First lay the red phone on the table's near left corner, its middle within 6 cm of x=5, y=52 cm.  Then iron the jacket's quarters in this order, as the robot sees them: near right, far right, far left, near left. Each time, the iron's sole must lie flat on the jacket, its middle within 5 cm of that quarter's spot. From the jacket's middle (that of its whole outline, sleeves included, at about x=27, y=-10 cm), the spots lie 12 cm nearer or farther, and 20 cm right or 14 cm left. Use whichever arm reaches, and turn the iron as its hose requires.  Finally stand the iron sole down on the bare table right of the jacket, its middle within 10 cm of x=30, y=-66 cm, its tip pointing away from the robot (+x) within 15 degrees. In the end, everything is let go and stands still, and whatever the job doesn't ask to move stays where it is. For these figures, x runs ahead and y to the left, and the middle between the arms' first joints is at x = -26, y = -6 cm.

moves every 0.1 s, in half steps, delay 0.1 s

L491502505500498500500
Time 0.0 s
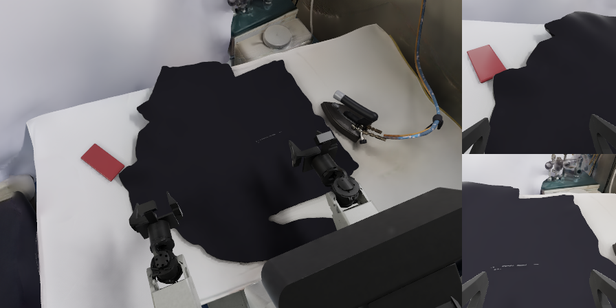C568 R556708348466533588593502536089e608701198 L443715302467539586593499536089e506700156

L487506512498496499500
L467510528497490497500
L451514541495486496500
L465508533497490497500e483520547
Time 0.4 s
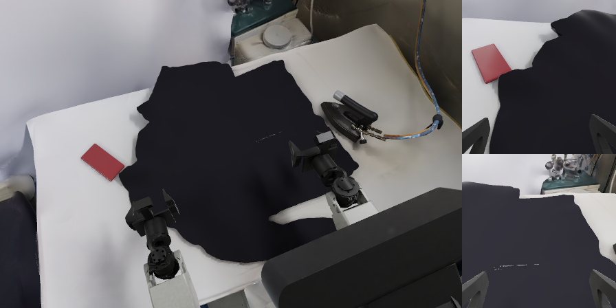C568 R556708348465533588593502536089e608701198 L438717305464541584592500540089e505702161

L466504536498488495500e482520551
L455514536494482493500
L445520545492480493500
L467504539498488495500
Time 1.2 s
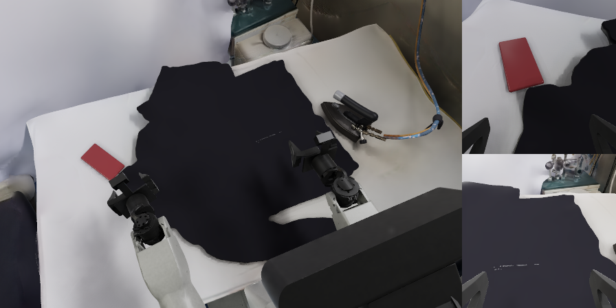C568 R556708348465533588593502536089e608701198 L419722317449551569580499560089e500709185

L470502538498486495500
L459514538494482493500e478504565
L448526544490478492500e470502581
L467504540495488496500
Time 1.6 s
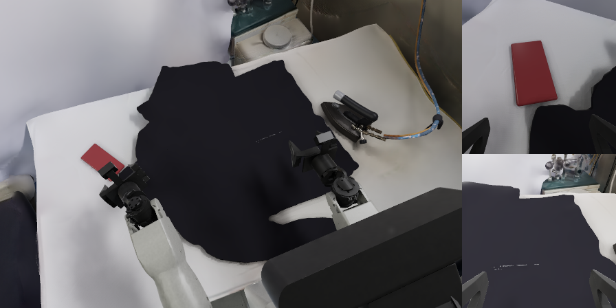C568 R556708348465533588593502536089e608701198 L410725323443556560571498570089e498710199

L465500538496488499500
L457516537495486496500e468496558
L457532539492484493500e461494560
L468518532495490496500
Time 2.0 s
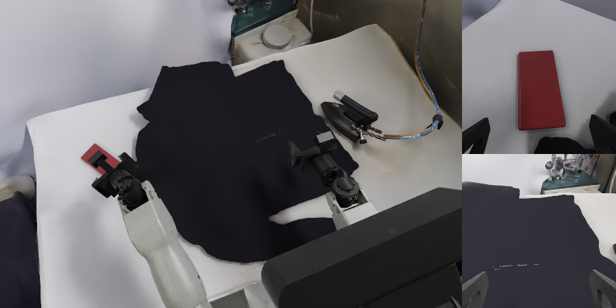C568 R556708348465533588593502536089e608701198 L401727330439560552564499577089e493710211

L472508527497494501500
L480516522498496499500
L483524517498496499500e468496511
L484522509498496499500e465498501
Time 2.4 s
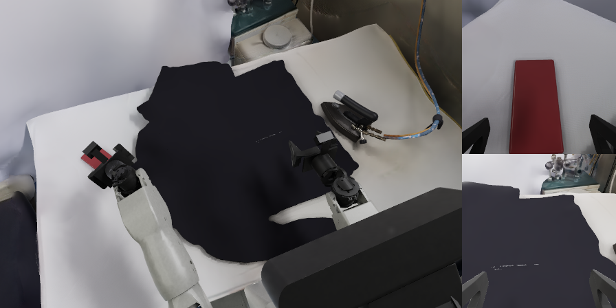C568 R556708348465533588593502536089e608701198 L396729336437561548560499580089e488709218

L483514506497496501500
L489512506
L498504510
L501508509e478500496
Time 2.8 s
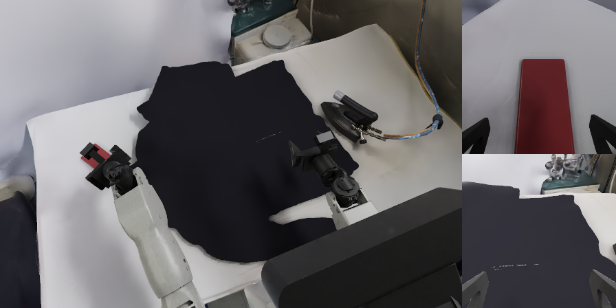C568 R556708348465533588593502536089e608701198 L393732336436562546558500581089e484709219

L500514506e476500490
L496518505
L490512498
L497506501
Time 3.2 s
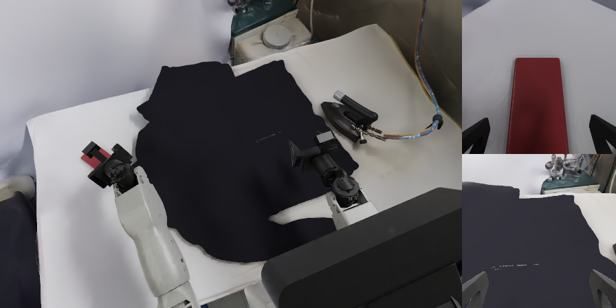C568 R556708348465533588593502536089e608701198 L393734338436562546558499581089e481709218

hold
hold
L502504501
hold
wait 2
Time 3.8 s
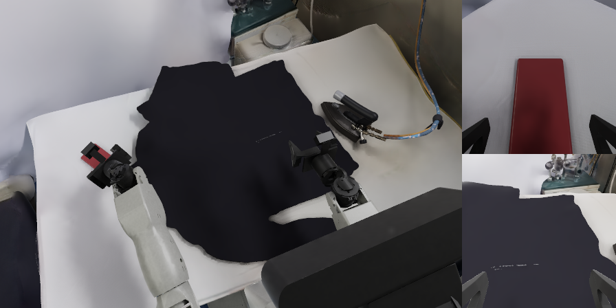C568 R556708348465533588593502536089e608701198 L392735338436562546558500581089e481708219

hold
L496504505
L490508509
L473518519
L463522528
L470514520
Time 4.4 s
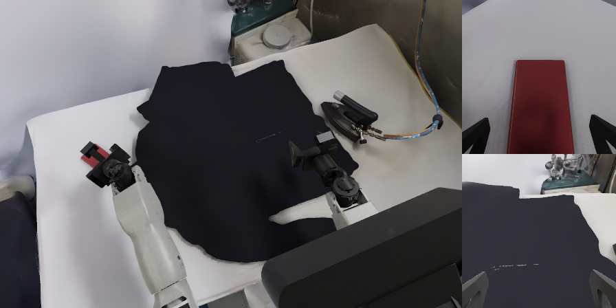C568 R556708348465533588593502536089e608701198 L389738340436562546558500582089e479708220

L481516514
L489526511
L493536506
L496524500
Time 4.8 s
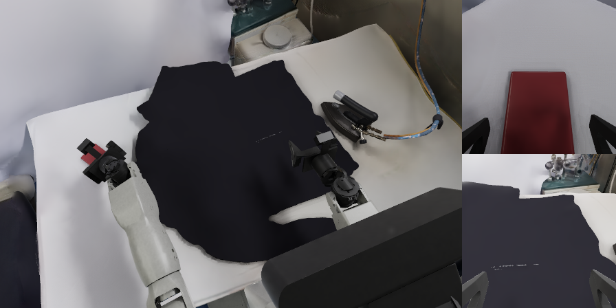C568 R556708348465533588593502536089e608701198 L385741344436561546558499582089e475707224

L497516501
L500516500
L502512501
L502514501
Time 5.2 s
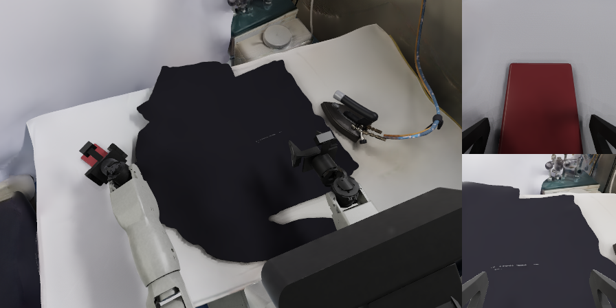C568 R556708348465533588593502536089e608701198 L385745343436562546558500582089e475707224

L500512500
L502512501
L501516498
L503520499
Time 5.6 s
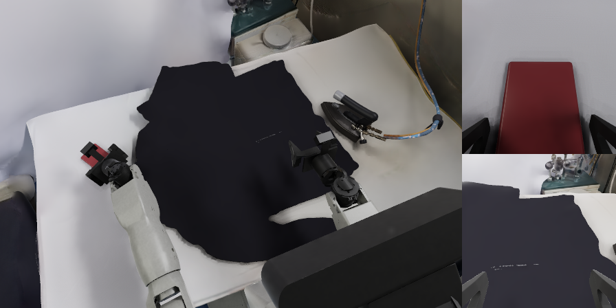C568 R556708348465533588593502536089e608701198 L385746344435561546558500582089e475706224

L503516499499500497473
L503514497499500497473
L507514499500502496485
L509514499500502496491
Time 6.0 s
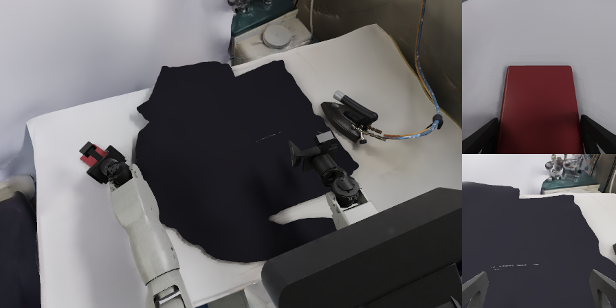C568 R556708348465533588593502536089e608701198 L384746344434560545557500582072e474706225

L509512499500502496491
L509514499500502496491
L509512499
L509512499
L507512499
L505512498
L505512498
L507512499
L507512499
L507512499
L505502498
L505492498
L507464494
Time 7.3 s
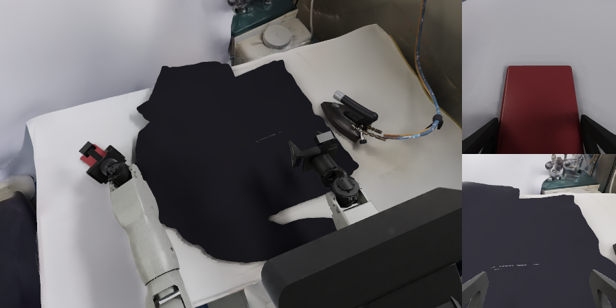C568 R556708348465533588593502536089e608701198 L384746344435560546557500582072e474706225

L505438493498498499490
Re519500506 L499426476499494502490
Re523500507 L493420463503490503490
L490424460505490504490
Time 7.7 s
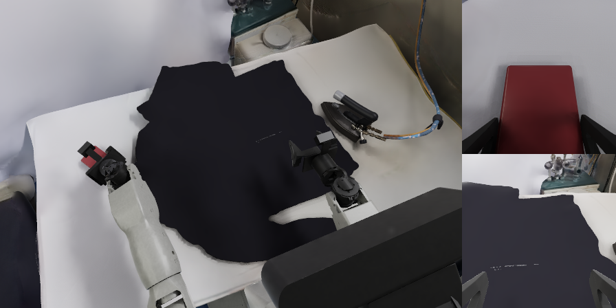C568 R556708349466533588593502536089e609701199 L386740340437564544557500582072e476707222

L493452443503488503490
L497474432501488503490
L498484424501488503490
L498492419499488502490
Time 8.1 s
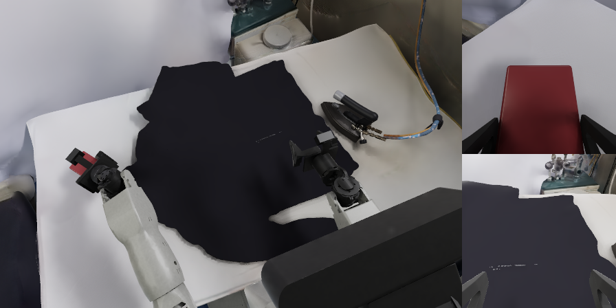C568 R556708349465533588593501536089e611701200 L384731329433563540551499586072e480709217

L495490421501488503490
L494488422501486503490
Re513500505 L496486455501490503490
Re513500505 L496486455501490503490
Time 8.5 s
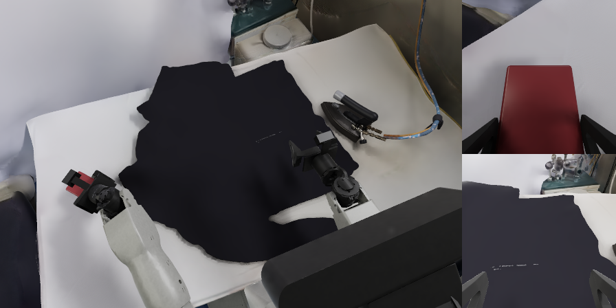C568 R556708349466533588593502536089e611701200 L384733313431563534544500590072e486710208

L495484442503490503490
L497484428503486503490
L493492443499488504490
R507500503 L496494447499490502490
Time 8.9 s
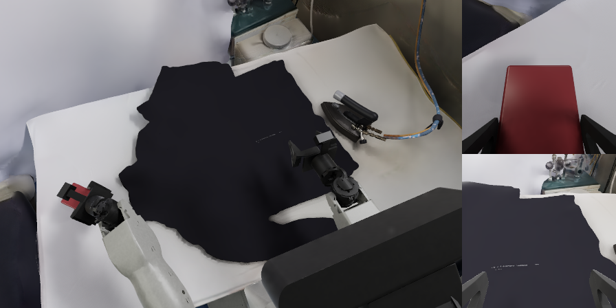C568 R556708349465533588593502536089e612701200 L383732302428563530538500592072e490711203

R513500505500498500500 L496486445501490503490
R518498509 L495480431503486503490
R512498507 L492488449500490504490
R522498511498496499500 L497492447501490503490
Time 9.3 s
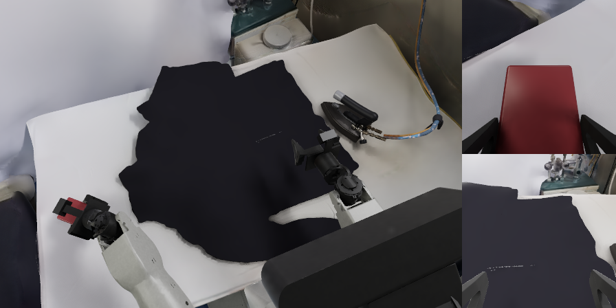C568 R558708350465533588593502536089e614701201 L382731292427563525533500595072e494711197

R534498518496492499500 L495490438501488503490
R552496525498492495500 L493482426503486503490
R532498517500494496500 L493486448500490504490
R531498519497490497500 L496488451500490504490
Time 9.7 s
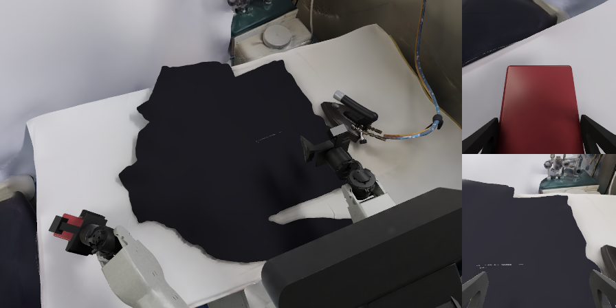C568 R565707353462534586592501540089e620700204 L382732280425563521527500596072e499710192

R546500525494486498500 L495490438500488504490
R571498537494486493500 L495484427501486503490
R553496530499490493500 L494486446500490504490
R540500524498488495500 L496490447499490504490
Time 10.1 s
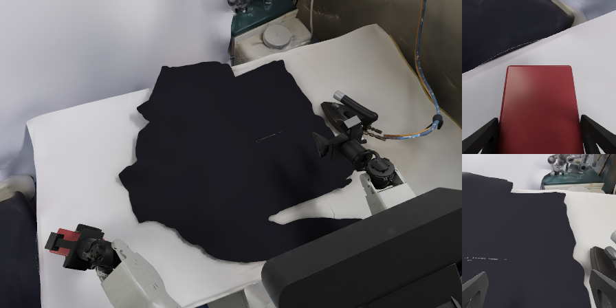C568 R575707358456538581588500548089e630699210 L381732269424563516521500598072e503709187

R544504524494482498500 L495490438501490503490
R568504534493482495500 L494484429501488503490e516492461
R556498531497490492500 L491484447500492504490e506494468
R543500526498488495500 L495496448499494504490
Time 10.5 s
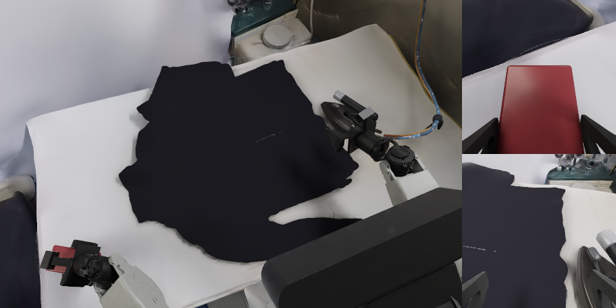C568 R586707363449542575583500556089e641696218 L381732258424564512515500599072e506708182

R542506523494482498500 L492504439500492504490
R569508536494484493500 L491504430500490504490
R560500533499492491500 L496500451500494504490
R545500527498490495500 L500516463
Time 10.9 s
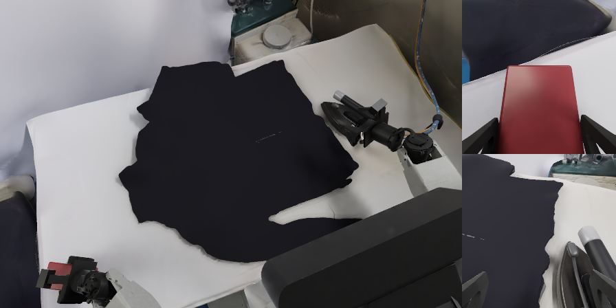C568 R596709368443546568577500564089e651691225 L380734246423563508511501599072e508707176

R544506524494484498500 L497526471
R568514536493486495500 L495536470e493492465
R557500536500494494500 L496522477e488494470
R546498531501494498500 L490516481
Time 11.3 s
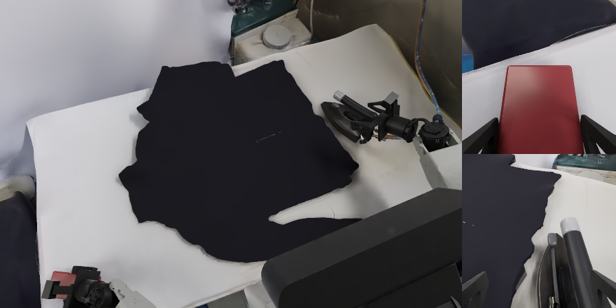C568 R604711371438549561571501571089e658687232 L381741242423563509510499599072e509705171

R544508524498490499500 L490518492
R543514522497494497500 L492508499
R535504520 L494504500
R518496514 L494504500e485500490
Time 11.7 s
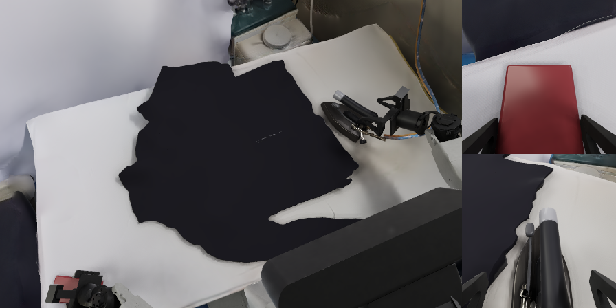C568 R614712377436551558568500574089e663683238 L380746239422562508510500599072e508704168

R510500508 L494502500499498502519e484498487
R507504505 L494498500500500500519
L496496499500500500515
L498496495
